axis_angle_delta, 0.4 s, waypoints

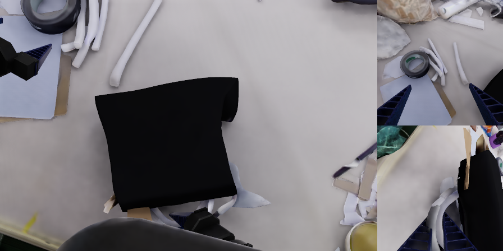R 208 34 66, 28 69 -67, 78 24 58, 16. L 438 356 205, 76 -23 -60, -27 -96 2, 103. Camera 135 -12 872, 30 7 -95, 24 -97 0

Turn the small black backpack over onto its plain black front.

right position: 7.5 2.4 14.0; rotation: -0.58 0.79 -0.18 14.1; gripper: 0.0
